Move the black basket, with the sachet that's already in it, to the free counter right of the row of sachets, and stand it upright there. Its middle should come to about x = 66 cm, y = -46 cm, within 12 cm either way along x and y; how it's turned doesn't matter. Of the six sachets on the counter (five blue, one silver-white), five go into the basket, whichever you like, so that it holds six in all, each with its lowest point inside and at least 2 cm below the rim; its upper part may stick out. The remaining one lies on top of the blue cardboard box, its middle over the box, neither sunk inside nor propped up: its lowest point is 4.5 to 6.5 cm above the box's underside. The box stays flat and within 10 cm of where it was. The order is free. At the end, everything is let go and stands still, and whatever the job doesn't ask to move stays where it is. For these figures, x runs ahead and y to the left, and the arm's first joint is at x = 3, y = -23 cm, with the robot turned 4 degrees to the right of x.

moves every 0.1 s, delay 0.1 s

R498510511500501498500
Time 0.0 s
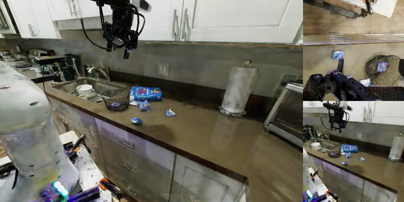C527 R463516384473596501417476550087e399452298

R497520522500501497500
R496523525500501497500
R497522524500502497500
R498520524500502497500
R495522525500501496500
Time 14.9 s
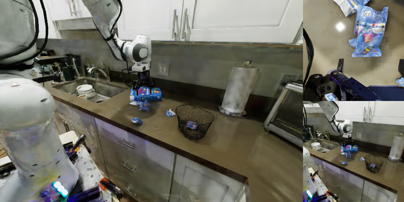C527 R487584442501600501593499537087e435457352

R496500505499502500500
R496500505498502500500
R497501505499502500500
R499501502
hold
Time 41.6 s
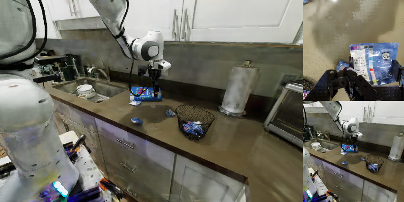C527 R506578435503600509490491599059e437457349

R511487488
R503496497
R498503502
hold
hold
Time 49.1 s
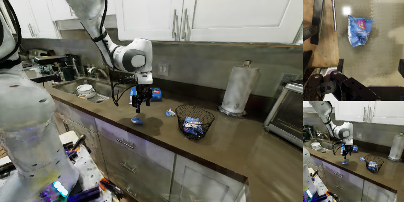C527 R487588400500600500555500584087e426449331

R491502501
R491503501
R488504502
R490503501
R493502501
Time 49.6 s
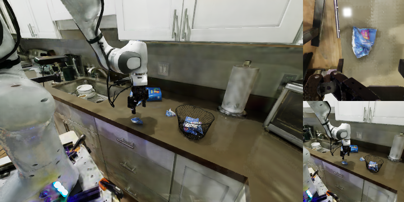C527 R482590401500600500555500584087e425449331

R493502501
R492502501
R492502501
R496501500
hold
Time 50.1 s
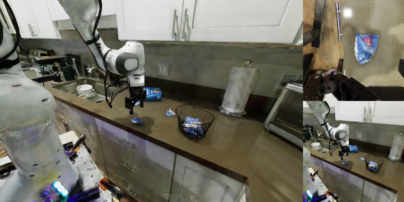C527 R479591402500600500555500584087e425449331

hold
hold
R500510499500502500500
R500521499
R500531500
R501532501
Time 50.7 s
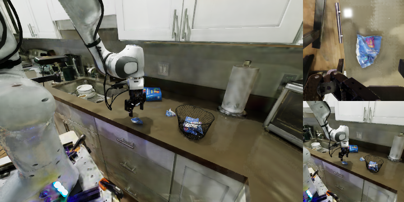C527 R479596401500600500556500583087e427450334

R500526501
R499522501
R499517502
R499515502
R500508502500501500460
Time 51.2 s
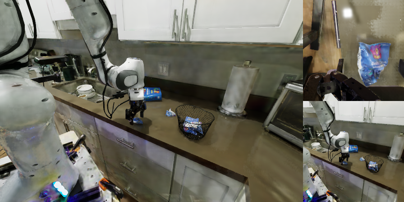C527 R479608401500600500556500583087e433454344

R500503501500501500460
R500499501500500500460
R499500501500500500460
R499500501500500500460
R499500500500500500460
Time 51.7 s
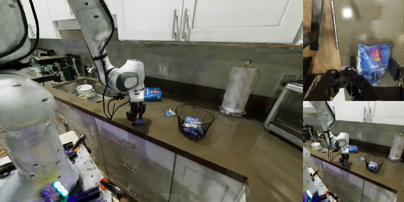C527 R479610402500600500557500582047e433454344

R502487500500500500460
R503474499500500500460
R513462497500500500460
R521462494500500500460
R528472493
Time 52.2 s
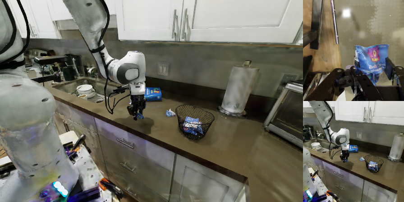C527 R483597401500600501557499582043e429451337

R527477494
R525479495
R525477495
R526477494
R526478495
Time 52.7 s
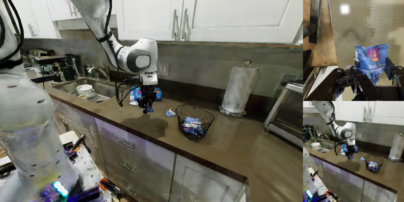C527 R497585398500600501557499582043e428450331

R526478495
R526477494
R526477494
R526478494
R515487497
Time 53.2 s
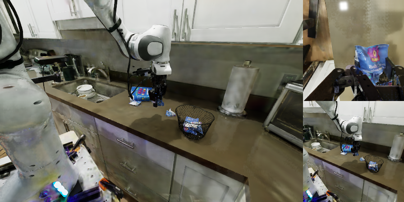C527 R510574396501600501557499582043e429450330

R505497499
R498503501
hold
hold
hold
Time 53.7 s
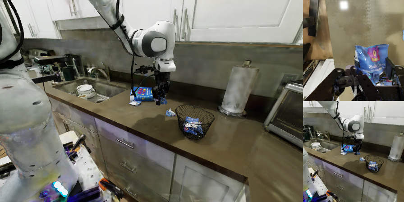C527 R511573395500600501557499582043e430450330

R515500496
R530500492
R533501491
R530501493
R529500494
R532499490
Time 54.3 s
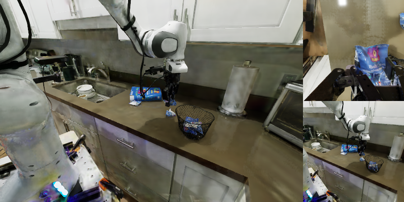C527 R524573392501600501557499582043e435452334

R533501490
R532500493
R532500493
R532500492
R532500492
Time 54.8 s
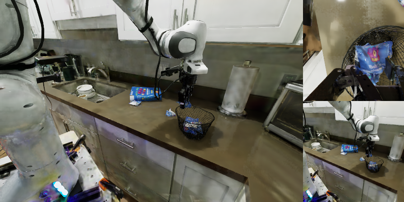C527 R541573387501600501557499582043e444456340

R531500492
R530509492
R529516494
R526518494
R517523497
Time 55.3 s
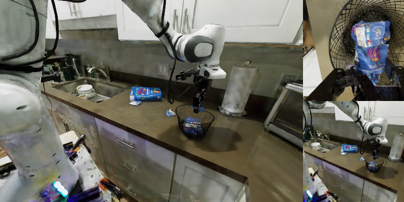C527 R558579382500600500557500582043e454462345

R505525500
R501527501
R503521501
R502509500
R501507501
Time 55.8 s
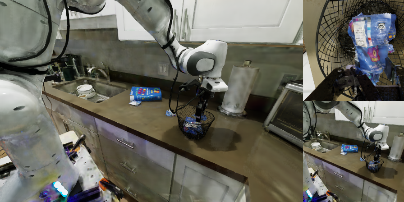C527 R560589381500600500557500582043e459467348

R500509501
R501512501
R501511500
R500507501
R500507500
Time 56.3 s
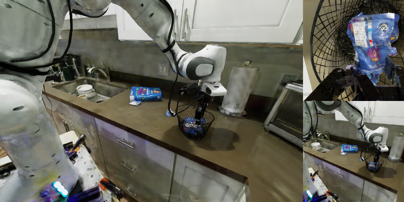C527 R560593382500600500557500582043e461469350

R500508500
R500508500
R500505501500499500516
R500503500500499500516
R500502500500500500516
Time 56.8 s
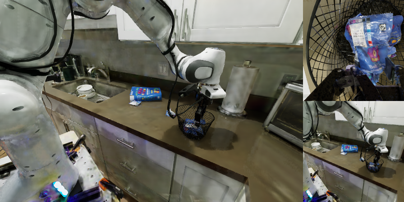C527 R560595382500600500557500582046e462470350

R500501500500500500511
hold
hold
hold
hold
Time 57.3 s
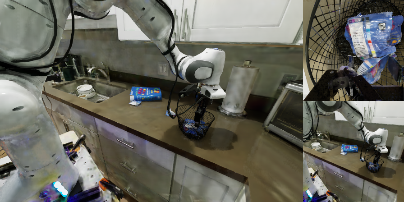C527 R560596382500600500557500582059e461469350

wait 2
R500487500
R500474500
R497459502
R495455504
R489469516499494499528
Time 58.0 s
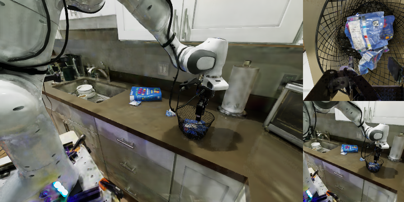C527 R559582383501600501556499583059e457466348

R484483525500489498528
R483494526500489498525
R484497524500489498516
R484497525500488498507
R483499527501490498500
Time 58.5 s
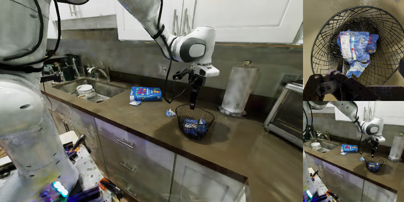C527 R551577396503600501537497593087e451462347

R483500527500490497500
R484499526500489497500
R483499526500490498500
R483502526501489497500
R485505525502488496500
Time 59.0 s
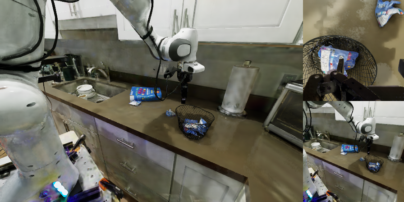C527 R544577410507600503520496598087e448461349

R484506525502489496500
R484511524501488497500
R487513522501488496500
R488517521502489496500
R493511512501494498500
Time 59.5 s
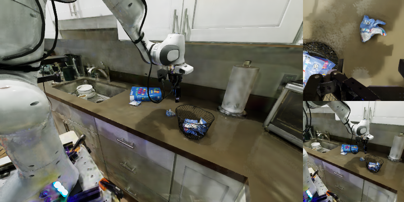C527 R536582423512599508498492600087e446461352

R496508507500496500500
R497508507499495500500
R495512509499495500500
R497511508499496500500
R499506505499497500500
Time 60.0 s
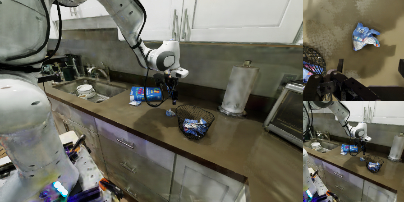C527 R533589428512599509487493599087e448464355

R498505504499497500500
R498506504
R498506504499498500500
R499505505500497499500
R499503504
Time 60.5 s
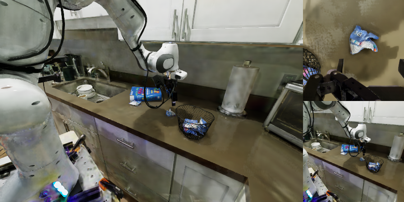C527 R531591429512599508483494598087e449465357

R500502501
hold
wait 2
R499508499494500504500
R497516497489500509500
R499524499489500509500
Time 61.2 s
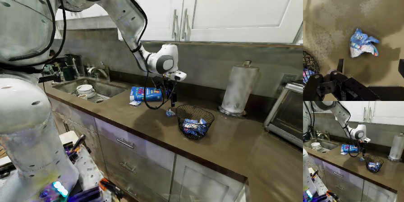C527 R530595429506600501482500598087e450468359

R501526501493500506500
R499528498497500503500
R500525499
R501519500
R500516500
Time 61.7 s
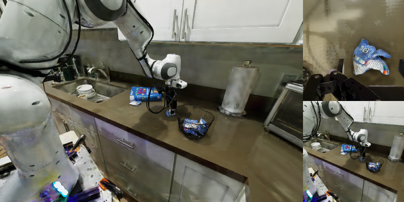C527 R530607428501600495482505598087e455476366

R500507501501500500460
R500502501501500500460
R499499500500500501460
R499500500500500501460
R499500500500500501460
